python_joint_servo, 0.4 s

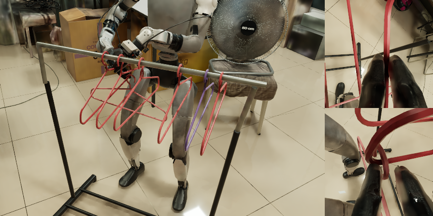R joints -2 -42 32 19 12 -21 48, 214 -109 751, 25 79 -56, 97 -22 12, 16. L joints -32 4 -37 3 -83 30 55, 323 -88 838, 60 -47 -65, -9 -84 53, 6. Camera 1146 467 1317, -77 -33 -55, -42 91 5
right.servo_j([-0.039, -0.734, 0.565, 0.332, 0.212, -0.363, 0.830])
right.gripper.move(0.016)
left.servo_j([-0.560, 0.073, -0.650, 0.048, -1.452, 0.532, 0.952])
left.gripper.move(0.006)

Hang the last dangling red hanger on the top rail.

right.servo_j([-0.039, -0.733, 0.567, 0.344, 0.203, -0.369, 0.829])
right.gripper.move(0.012)
left.gripper.move(0.000)
